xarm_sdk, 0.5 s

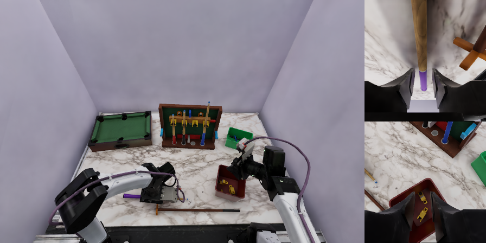R 257 -231 181, 66 58 -48, 66 -75 -1, 31. L 188 157 16, 2 11 -99, -100 6 -1, 31. Camera -96 -5 840, 68 -2 -73, -2 -100 1
right.set_servo_cartesian([257.1, -231.1, 180.7, -179.3, -61.4, 40.7])
right.set_gripper_position(294)
left.set_servo_cartesian([188.2, 157.1, 15.5, -179.5, 6.5, -93.6])
left.set_gripper_position(293)

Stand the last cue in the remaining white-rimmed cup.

right.set_servo_cartesian([257.2, -231.1, 180.7, -179.3, -61.4, 40.7])
right.set_gripper_position(304)
left.set_servo_cartesian([185.7, 160.1, 19.7, -180.0, 6.9, -93.7])
left.set_gripper_position(0)
